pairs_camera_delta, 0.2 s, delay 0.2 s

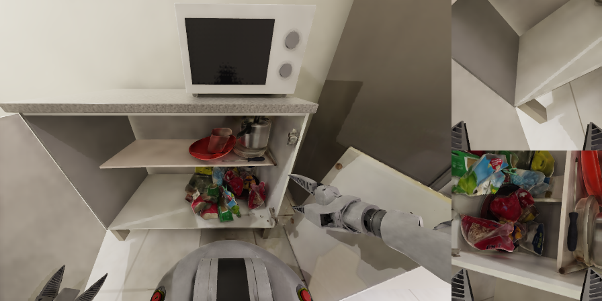R 274 165 511, -21 4 98, -13 -99 2, 119. L -491 428 436, -40 1 92, 78 53 33, 119. Base. Camera 813, 0 -86 -51

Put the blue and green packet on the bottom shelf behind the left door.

R: position x=+0 y=+0 z=+0 rotation rx=+0.0 ry=+0.0 rz=-0.1 grip=+1 | L: position x=+70 y=-16 z=+113 rotation rx=+10.4 ry=-0.2 rz=-23.0 grip=+1 | base forward=+0 left=+0 turn_left=+0.0
